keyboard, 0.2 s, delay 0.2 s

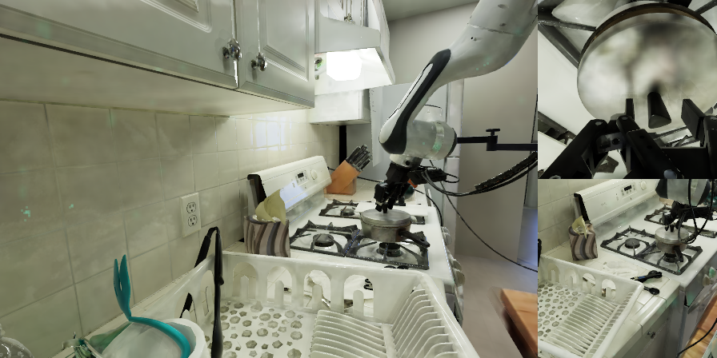R 382 247 858, -19 93 31, -87 -2 -48, 51. Camera 373, -1 16 99, 100 4 0

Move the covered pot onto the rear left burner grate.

> d12 r3 s40 i1 e5 x1
